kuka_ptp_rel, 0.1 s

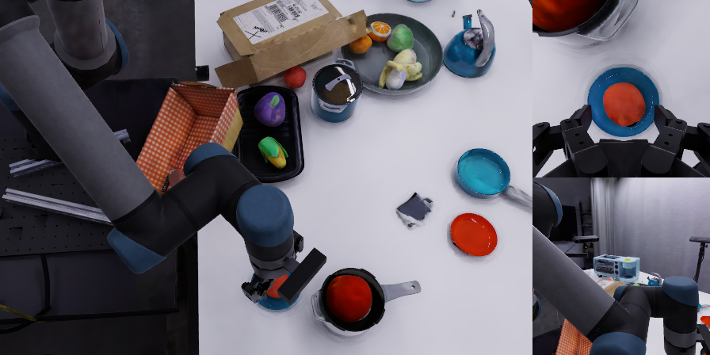R joints -232 -65 104 -134 -89 -7, 475 -392 54, 6 -5 -100, -71 -71 0, 70. Camera 450 -618 926, 2 45 -89, 100 -6 -1

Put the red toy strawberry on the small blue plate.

PTP_REL {A1 0.01, A2 -1.57, A3 -1.38, A4 3.01, A5 0.02, A6 0.01}
GRIP(85.0)
